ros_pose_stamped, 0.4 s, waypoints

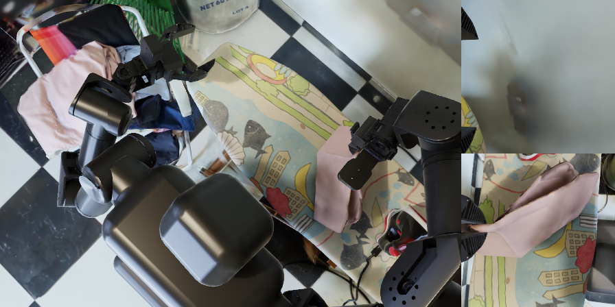R 407 -117 236, 0 -4 -100, -8 100 -4, 9. L 372 335 193, 93 -26 -24, -28 -96 -4, 94. Camera 77 -18 1221, 12 11 -99, 69 -73 0
right_pose: {position: {x: 0.4075, y: -0.1166, z: 0.2359}, orientation: {x: -0.041, y: 0.999, z: -0.019, w: 0.000}}
right_gripper: {position: 0.0092}
left_pose: {position: {x: 0.3719, y: 0.3346, z: 0.1935}, orientation: {x: 0.779, y: -0.123, z: 0.611, w: 0.071}}
left_gripper: {position: 0.0944}

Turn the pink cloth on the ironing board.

right_pose: {position: {x: 0.4072, y: -0.1061, z: 0.2382}, orientation: {x: -0.025, y: 1.000, z: -0.018, w: -0.002}}
right_gripper: {position: 0.0000}
